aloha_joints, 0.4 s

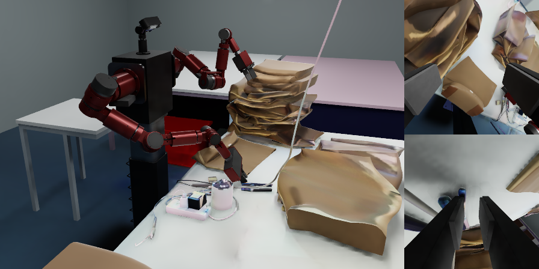R joints 144 -109 43 36 28 -52 35, 556 -92 29, 42 39 -82, -19 92 34, 17. L joints -151 -114 94 -114 30 141 -27, 463 400 419, 55 -1 -84, 49 -81 33, 78. Camera 936 -1742 866, -32 88 -34, 94 34 0
[-2.640, -1.994, 1.639, -1.990, 0.530, 2.465, -0.472, 0.99, 2.505, -1.905, 0.749, 0.625, 0.486, -0.910, 0.614, 0.22]

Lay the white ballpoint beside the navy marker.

[-2.640, -1.994, 1.639, -1.990, 0.530, 2.465, -0.472, 0.99, 2.517, -1.861, 0.768, 0.793, 0.480, -1.055, 0.620, 0.61]
